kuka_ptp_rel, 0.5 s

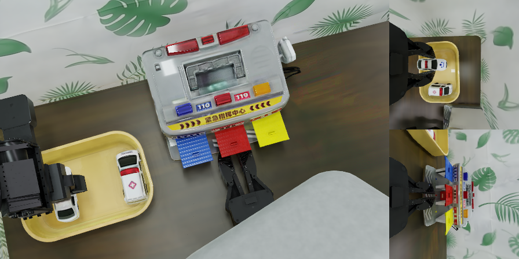R joints 19 -21 53 -94 -5 -20 -54, 301 -60 41, 97 -1 -26, -1 -100 0, 8. L joints -95 70 -121 -122 144 30 59, 296 257 99, 3 0 -100, -5 -100 0, 39. Camera 165 51 1013, 18 -6 -98, -29 -96 0

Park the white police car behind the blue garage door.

R: PTP_REL {A1 1.04, A2 -0.26, A3 0.46, A4 -0.11, A5 0.94, A6 -0.75, A7 -0.78}
R: GRIP(6.8)
L: GRIP(27.9)
